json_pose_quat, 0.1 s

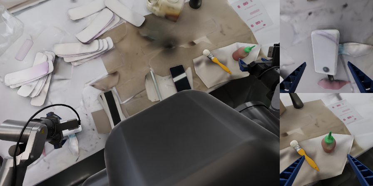R 153 -597 134, 63 -31 -71, -44 -90 1, 101. L 277 329 64, 1 -1 -100, -99 16 -1, 96. Camera 138 -11 905, 15 -8 -99, -46 -89 0
{"right": {"position": [0.153, -0.597, 0.134], "rotation": [0.090, 0.901, -0.207, 0.370], "gripper": 0.101}, "left": {"position": [0.277, 0.329, 0.064], "rotation": [0.001, 0.646, -0.763, 0.007], "gripper": 0.096}}

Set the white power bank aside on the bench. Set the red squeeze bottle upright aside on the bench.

{"right": {"position": [0.152, -0.602, 0.132], "rotation": [0.093, 0.898, -0.217, 0.371]}, "left": {"position": [0.279, 0.326, 0.061], "rotation": [0.001, 0.637, -0.771, 0.000], "gripper": 0.095}}
